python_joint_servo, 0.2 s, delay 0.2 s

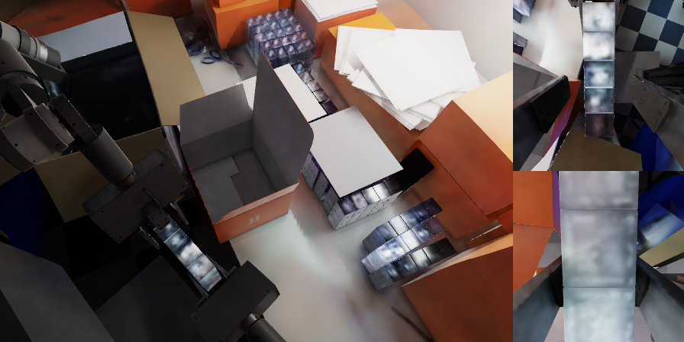R joints 129 -66 40 116 78 -55 -27, 281 -46 230, 0 92 -38, -100 0 0, 43. L joints -30 84 -3 -97 -119 71 -3, 281 42 317, 0 -35 -94, -100 0 0, 64. Camera 266 -227 958, 33 33 -89, 71 -70 0
right.servo_j([2.258, -1.156, 0.693, 2.019, 1.367, -0.958, -0.466])
right.gripper.move(0.043)
left.servo_j([-0.517, 1.473, -0.050, -1.693, -2.073, 1.243, -0.044])
left.gripper.move(0.064)

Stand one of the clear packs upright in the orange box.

right.gripper.move(0.000)
left.servo_j([-0.442, 1.437, 0.028, -1.804, -1.970, 1.135, -0.084])
left.gripper.move(0.029)
